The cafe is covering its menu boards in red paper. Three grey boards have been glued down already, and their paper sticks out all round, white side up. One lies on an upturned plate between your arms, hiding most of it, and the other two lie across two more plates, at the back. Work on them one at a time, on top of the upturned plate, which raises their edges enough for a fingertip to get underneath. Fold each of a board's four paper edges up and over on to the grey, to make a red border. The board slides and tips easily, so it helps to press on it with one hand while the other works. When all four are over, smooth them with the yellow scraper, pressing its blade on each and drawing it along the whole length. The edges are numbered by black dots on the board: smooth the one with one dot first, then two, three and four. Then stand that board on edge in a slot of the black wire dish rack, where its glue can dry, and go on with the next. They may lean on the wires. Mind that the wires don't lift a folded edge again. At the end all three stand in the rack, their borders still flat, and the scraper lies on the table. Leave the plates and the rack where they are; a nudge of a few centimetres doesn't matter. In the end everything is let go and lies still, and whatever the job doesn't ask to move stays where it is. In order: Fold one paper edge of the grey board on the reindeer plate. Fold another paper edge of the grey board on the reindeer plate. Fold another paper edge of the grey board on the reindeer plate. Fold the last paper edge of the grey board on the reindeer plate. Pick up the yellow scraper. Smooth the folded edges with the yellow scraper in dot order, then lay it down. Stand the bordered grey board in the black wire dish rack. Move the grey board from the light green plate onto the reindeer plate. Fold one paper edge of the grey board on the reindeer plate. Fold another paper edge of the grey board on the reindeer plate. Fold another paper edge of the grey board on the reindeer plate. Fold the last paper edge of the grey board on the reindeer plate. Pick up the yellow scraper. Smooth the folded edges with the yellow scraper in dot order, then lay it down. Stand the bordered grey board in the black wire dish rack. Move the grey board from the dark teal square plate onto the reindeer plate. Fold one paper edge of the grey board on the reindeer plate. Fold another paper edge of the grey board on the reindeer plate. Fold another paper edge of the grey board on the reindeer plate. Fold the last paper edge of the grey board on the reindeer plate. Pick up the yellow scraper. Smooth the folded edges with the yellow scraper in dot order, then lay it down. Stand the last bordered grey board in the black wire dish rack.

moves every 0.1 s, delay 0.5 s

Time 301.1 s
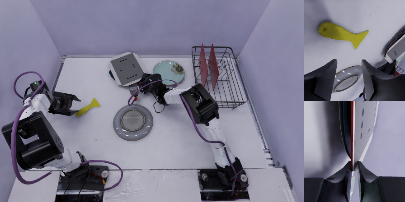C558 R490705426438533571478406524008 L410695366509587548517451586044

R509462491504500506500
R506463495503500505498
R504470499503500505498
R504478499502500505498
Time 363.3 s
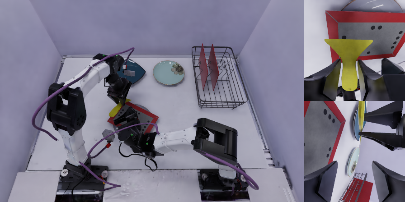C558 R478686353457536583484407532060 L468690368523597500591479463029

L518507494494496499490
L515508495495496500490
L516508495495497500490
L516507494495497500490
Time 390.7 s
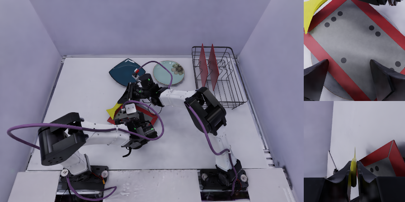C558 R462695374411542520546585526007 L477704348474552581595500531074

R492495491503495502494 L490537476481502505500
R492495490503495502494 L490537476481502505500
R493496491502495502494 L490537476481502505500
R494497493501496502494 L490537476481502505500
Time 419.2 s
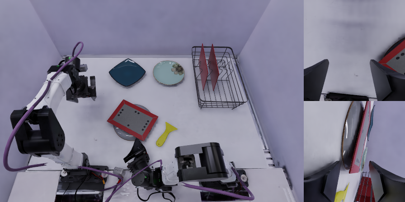C558 R486705323448526581486403522050 L424685370494594533599501516074

R508500520500506500500
R509500522500506500500
R510500522500506500500
R507500515500504500500
R505500512500503500500
R505500511500503500500
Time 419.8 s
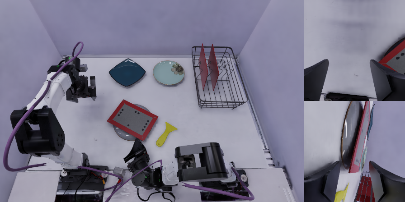C558 R486705324449526582487403522050 L424685370494594533599501516074

R506500513500504499500
R507500514500505499500
R507501514500505499500
R506501512500504499500
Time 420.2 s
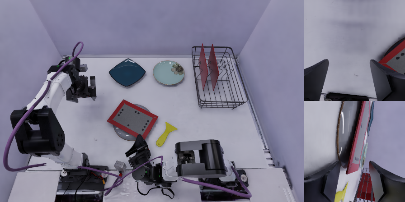C558 R488705328452526584487403522050 L424685370494594533599501516074

R504501510500503499500
R503501507
R502500506
R502500506
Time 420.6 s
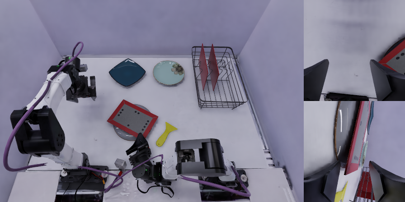C558 R489705331454525585488403522050 L424685370494594533599501516074

R502500506
R502500505
R501500504
hold
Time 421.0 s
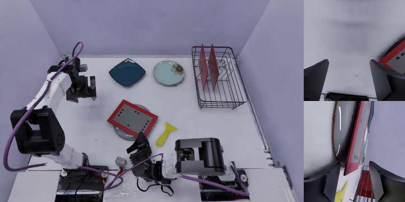C558 R490705332456525586488403523050 L424685370494594533599501516074

hold
hold
hold
R498499500500500500460
R498498499500500500460
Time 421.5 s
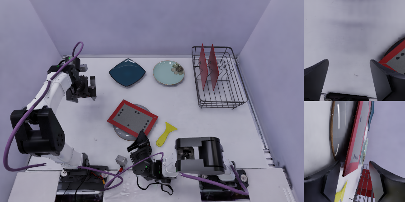C558 R491705333457525587489403523050 L424685370494594533599501516074

R498495500500500500462
R498490500500500501489
R497482499499500502493
R498477499499499501494
R498467499498498501495
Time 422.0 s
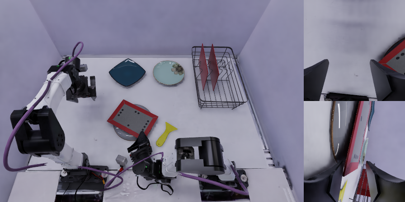C558 R491705333457526587487403523012 L424685370494594533599501516074

R499461498
R503454500
R506446502498499502500
R518441511496504510500
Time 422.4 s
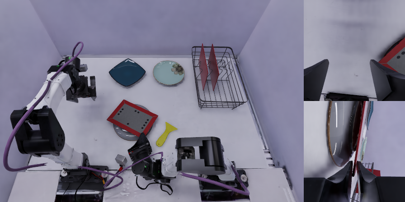C558 R491702333458525587488403522006 L424685370494594533599501516074

R529440518495509518498
R540444524493512523498
R548451526492513524498
R552457524492513524498
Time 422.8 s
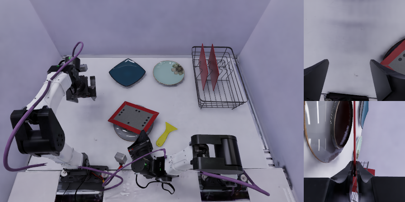C558 R492693333458527587484404522003 L424685370494594533599501516074

R553462523491512523498
R552464522492512523498
R550465521492511523498
R548462521492511524498
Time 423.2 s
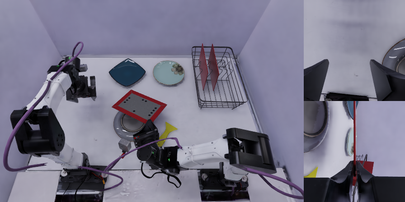C558 R503673342465524590504404527003 L424685370494594533599501516074

R545457521493510526498
R544452522494510528498
R544452522495509529498
R544455521495508528498
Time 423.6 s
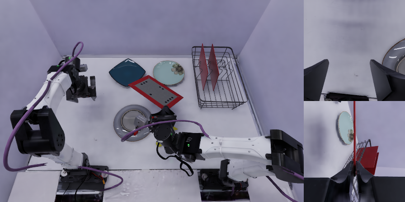C558 R521661351475525594528409531003 L424685370494594533599501516074

R543457521495507528498
R536463519495505526498
R529467516497503525498
R523470514498501523498
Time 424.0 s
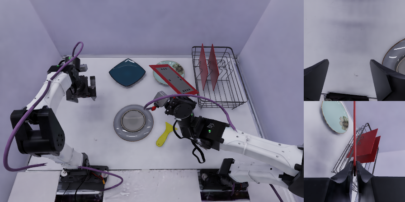C558 R536651359485527595548418531003 L424685370494594533599501516074

R521473515498500523498
R521472518499500522498
R520472520500501522498
R520476521500500522498
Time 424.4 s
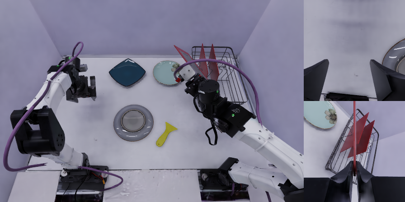C558 R555640368495530595568432526003 L424685370494594533599501516074

R520477522500500522498
R520477523501500521498
R519478524502500521498
R518480526502500521498
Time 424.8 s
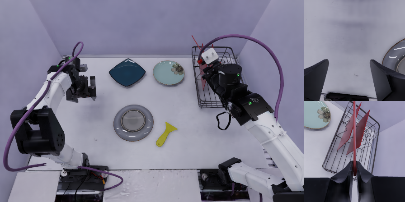C558 R569635374499537593582447522003 L424685370494594533599501516074

R519481526502500520498
R520483528502500519498
R519485528502500519498
R519486528502500519498
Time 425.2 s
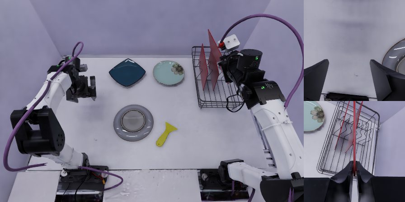C558 R580634380501543590590461517003 L424685370494594533599501516074

R519489529502501518498
R519490529502501518498
R519492530502501517498
R518494529501501517498
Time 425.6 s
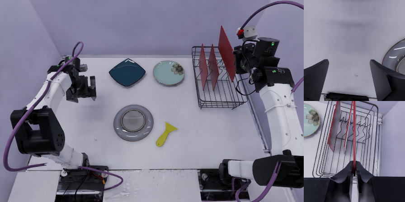C558 R593636389501550587597479511003 L424685370494594533599501516074

R515494526501501516498
R510493522502501515498
R505491518503500513498
R499487513505499510498
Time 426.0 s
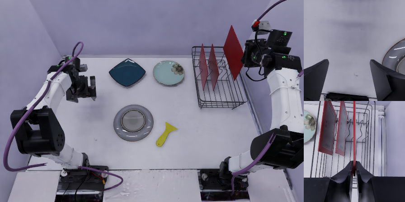C558 R602639396500555583600493505003 L424685370494594533599501516074

R495487511506497507498
R493488509507496504498
R494489509508496503498
R495491510508496503498
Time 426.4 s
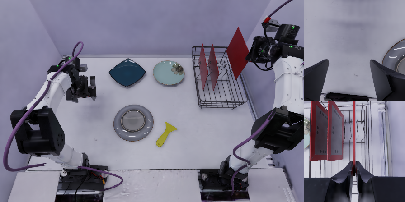C558 R612644403498562579600507497003 L424685370494594533599501516074

R496493511508497503498
R497495511508497502498
R497495513508496502498
R497494513509496502498
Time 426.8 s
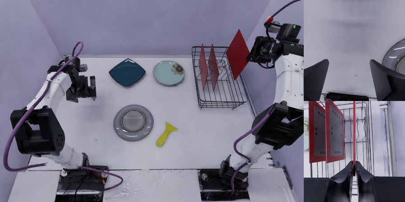C558 R612646404497563578599510496003 L424685370494594533599501516074

R496490513509496502498
R495489512509496502498
R494486511509496501498
R494486511509496501498
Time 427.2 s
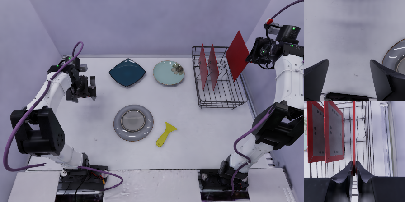C558 R613648404496564577599511496003 L424685370494594533599501516074

R494486511509496501498
R494487510509496502498
R494487509508497501498
R496487507507498501498
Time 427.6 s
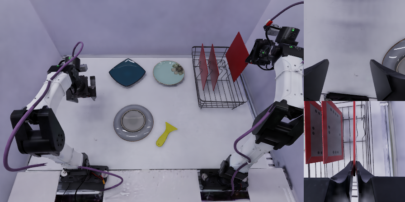C558 R613649405496563577599512495003 L424685370494594533599501516074

R498488504505499500498
R498490502504499500498
R499493499
R499494498
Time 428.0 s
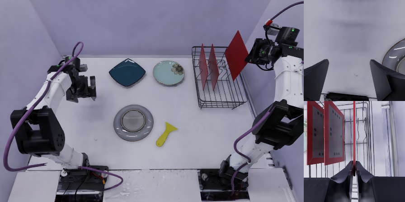C558 R612649406493561579599513498003 L424685370494594533599501516074

R500496497
R500496497
R500497497
R500499498
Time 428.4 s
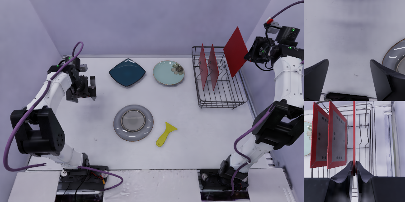C558 R612647408492557581599514500003 L424685370494594533599501516074

hold
R501503499
R501503499
R501503499
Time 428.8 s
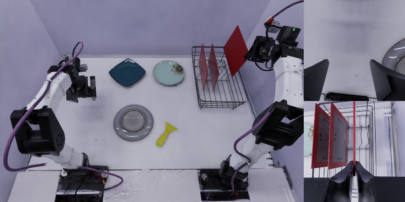C558 R612646408492557582599514500003 L424685370494594533599501516074

R501503499
R501503499
R501503499
R500503499
R500503499
R500503499
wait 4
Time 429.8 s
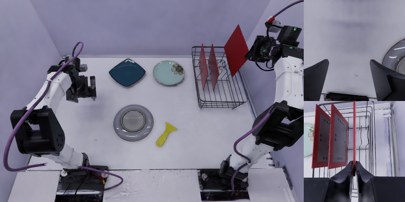C558 R612645408492556582599514500003 L424685370494594533599501516074

hold
R500511500
R500522500
R501527500
R502521504503501498498
R503511508506501497498
R504505509508500496498
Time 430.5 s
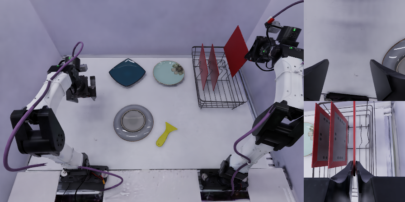C558 R612646407492557582599514500003 L424685370494594533599501516074

R502503510508500496498
R500504510508500495498
R497506509507500495498
R495507509506500494498
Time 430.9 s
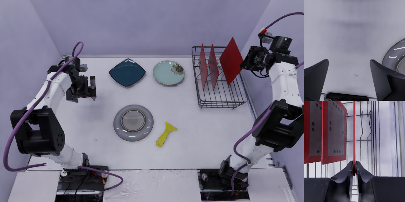C558 R611660405491563577599517498003 L424685370494594533599501516074

R492506510506500492498
R488505511507499491498
R485502511507498488498
R487499511507499486498
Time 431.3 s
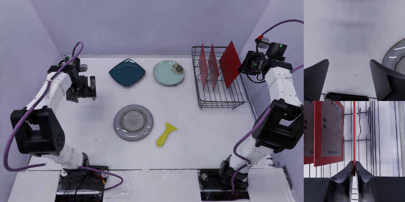C558 R611667405492562578599515498003 L424685370494594533599501516074

R489498510505499485498
R493497509504500488498
R495498507503500489498
R496499505503500490498
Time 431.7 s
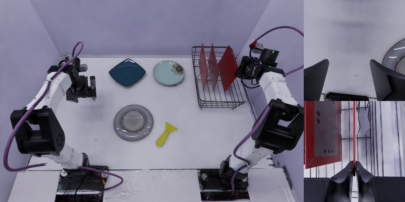C558 R609673405495562579599510498003 L424685370494594533599501516074

R495500504503500489498
R493501504502500489498
R493502504502500489498
R495501504501500491498
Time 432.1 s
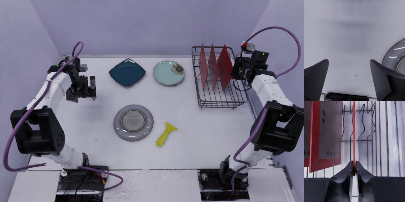C558 R605673406500560580600501499003 L424685370494594533599501516074

R497500503501500494498
R498500503500500496498
R498500502501500496498
R498500502501500497498
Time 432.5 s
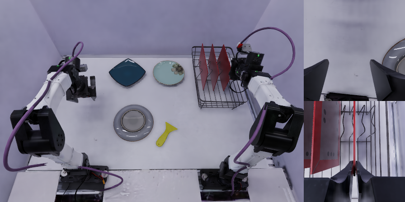C558 R604674406504559581600495499003 L424685370494594533599501516074

R498500502501500497498
R499499502
R499499502
hold
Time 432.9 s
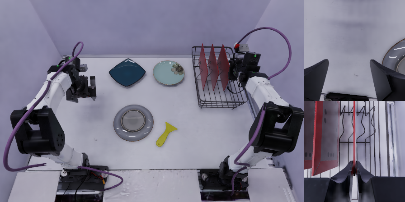C558 R603674406506558581600491499003 L424685370494594533599501516074

hold
hold
hold
hold
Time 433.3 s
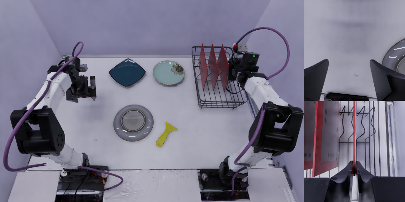C558 R603675407507558581599488499003 L424685370494594533599501516074

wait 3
R500499501500500500524
R500499501500500500524
R500500500500500500520
R500503498
R499504497
